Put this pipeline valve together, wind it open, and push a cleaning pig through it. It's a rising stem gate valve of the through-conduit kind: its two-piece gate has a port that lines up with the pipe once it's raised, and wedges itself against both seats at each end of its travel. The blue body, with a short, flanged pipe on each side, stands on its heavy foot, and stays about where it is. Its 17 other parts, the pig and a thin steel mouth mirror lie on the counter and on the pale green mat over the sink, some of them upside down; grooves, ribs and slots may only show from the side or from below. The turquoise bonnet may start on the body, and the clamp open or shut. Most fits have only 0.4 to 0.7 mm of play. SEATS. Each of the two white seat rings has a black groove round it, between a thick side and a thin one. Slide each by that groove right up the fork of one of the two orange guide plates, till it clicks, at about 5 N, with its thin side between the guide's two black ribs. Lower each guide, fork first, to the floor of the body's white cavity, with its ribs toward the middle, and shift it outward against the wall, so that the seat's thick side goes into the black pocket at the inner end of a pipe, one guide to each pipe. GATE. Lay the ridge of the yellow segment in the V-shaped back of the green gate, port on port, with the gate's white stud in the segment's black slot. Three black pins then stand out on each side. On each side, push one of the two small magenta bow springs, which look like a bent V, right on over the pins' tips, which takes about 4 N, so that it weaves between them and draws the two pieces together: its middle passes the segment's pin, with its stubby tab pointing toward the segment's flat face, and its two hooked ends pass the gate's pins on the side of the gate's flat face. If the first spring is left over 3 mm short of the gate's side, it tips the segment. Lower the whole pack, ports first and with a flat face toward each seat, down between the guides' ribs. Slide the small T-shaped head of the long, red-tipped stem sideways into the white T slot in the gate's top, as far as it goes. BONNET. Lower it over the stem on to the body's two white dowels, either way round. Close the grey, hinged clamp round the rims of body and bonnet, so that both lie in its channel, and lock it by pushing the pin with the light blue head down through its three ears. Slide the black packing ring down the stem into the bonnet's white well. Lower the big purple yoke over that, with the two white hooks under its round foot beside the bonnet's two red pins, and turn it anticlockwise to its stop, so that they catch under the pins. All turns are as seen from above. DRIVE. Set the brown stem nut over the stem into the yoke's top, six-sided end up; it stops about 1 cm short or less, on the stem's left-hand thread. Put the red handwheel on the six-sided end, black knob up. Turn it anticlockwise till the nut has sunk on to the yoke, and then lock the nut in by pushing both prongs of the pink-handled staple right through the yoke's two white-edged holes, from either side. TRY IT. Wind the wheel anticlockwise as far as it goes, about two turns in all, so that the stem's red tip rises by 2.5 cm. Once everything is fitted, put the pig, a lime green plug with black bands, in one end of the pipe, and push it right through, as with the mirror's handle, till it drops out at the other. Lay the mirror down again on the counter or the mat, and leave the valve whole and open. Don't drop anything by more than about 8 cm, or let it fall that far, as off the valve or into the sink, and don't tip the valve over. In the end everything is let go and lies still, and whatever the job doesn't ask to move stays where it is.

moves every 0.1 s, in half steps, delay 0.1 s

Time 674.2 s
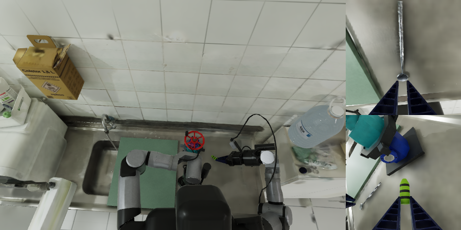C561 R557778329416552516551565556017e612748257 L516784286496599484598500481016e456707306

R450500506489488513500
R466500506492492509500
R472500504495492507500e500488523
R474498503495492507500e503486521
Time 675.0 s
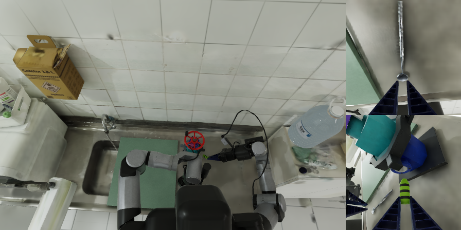C561 R546778330410543503538574555017e608746267 L516784286496599484598500481016e456707306

R485498502498496504500
R487500501e504488511
R488500503498498504500e506486510
R494502501
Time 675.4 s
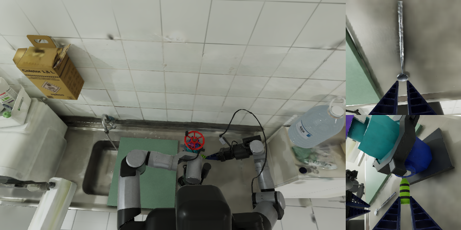C561 R543778331409541501535576555017e608745269 L516784286496599484598500481016e456707306

hold
hold
hold
R491500505
R487500510
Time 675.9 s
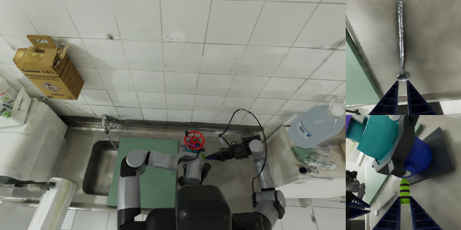C561 R543778331409540501534576555017e608745270 L516784286496599484598500481016e456707306

R484500512
R485502511
R484502509
R484502509
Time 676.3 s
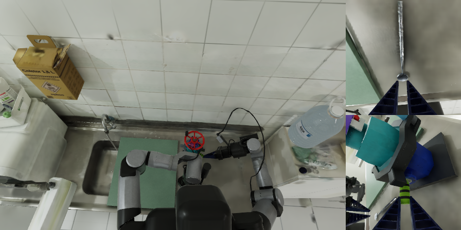C561 R540778333408540501534576555017e606745272 L516784286496599484598500481016e456707306

R490500506
R492500507e502492508
R492502507e503490510
R492502507
